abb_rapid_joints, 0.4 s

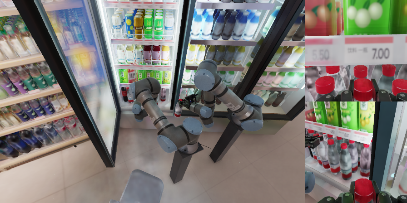R joints 133 -34 140 -255 -124 18, 370 70 202, 90 7 -43, 7 -100 -1, 27. L joints 95 -9 88 -248 -123 5, 732 300 113, 87 -48 -15, -48 -88 0, 28. Camera -378 680 1166, 63 -29 -72, -42 -91 0
T_ROB_R: MoveAbsJ [132.6,-34.0,139.6,-254.6,-124.2,18.5], vmax, fine, tool0;
T_ROB_R: g_MoveTo 27.4;
T_ROB_L: MoveAbsJ [95.1,-9.3,88.1,-248.2,-123.4,5.4], vmax, fine, tool0;
T_ROB_L: g_MoveTo 28.4;

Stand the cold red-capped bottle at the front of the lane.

T_ROB_R: g_MoveTo 10.3;
T_ROB_L: MoveAbsJ [93.2,-7.6,82.6,-245.7,-121.6,4.4], vmax, fine, tool0;
T_ROB_L: g_MoveTo 10.3;
